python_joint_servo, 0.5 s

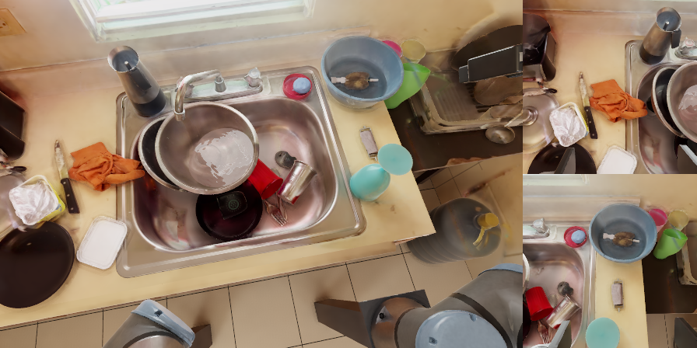R joints -72 -52 -111 -78 82 15, 369 -369 571, 50 1 -87, 1 -100 -1, 88. L joints -49 -56 -110 -83 73 35, 389 367 552, 46 1 -89, 4 -100 1, 88. Camera 146 -5 895, 36 -7 -93, -18 -98 0
right.servo_j([-1.258, -0.914, -1.934, -1.364, 1.434, 0.264])
right.gripper.move(0.088)
left.servo_j([-0.850, -0.975, -1.919, -1.440, 1.266, 0.615])
left.gripper.move(0.088)

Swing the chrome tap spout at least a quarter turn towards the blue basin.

left.servo_j([-1.321, -1.438, -1.792, -1.217, 1.510, -0.130])
left.gripper.move(0.041)
